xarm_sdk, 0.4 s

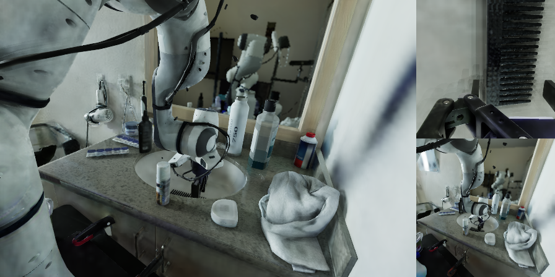R 506 -31 -114, 0 -1 -100, 96 29 0, 75. Camera -43 -355 389, 81 46 -38, 53 -85 10
arm.set_servo_cartesian([506.1, -30.6, -113.9, -180.0, 0.3, 107.1])
arm.set_gripper_position(733)

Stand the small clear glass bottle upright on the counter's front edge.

arm.set_servo_cartesian([505.3, -30.1, -26.7, -179.8, 0.1, 105.7])
arm.set_gripper_position(767)
